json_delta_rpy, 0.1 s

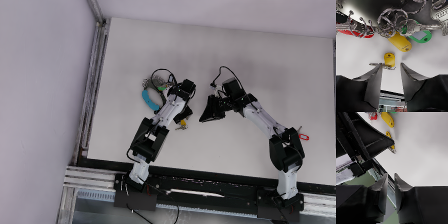R 310 51 72, -15 76 -64, 10 -63 -77, 9. L 305 144 24, -2 0 -100, 63 -78 -1, 33. Camera 11 173 1369, 23 3 -97, 11 -99 0

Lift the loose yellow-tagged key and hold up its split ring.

{"right": {"grip": 0.09}, "left": {"position": {"x": 0.0, "y": 0.1, "z": -1.0}, "grip": 0.40}}
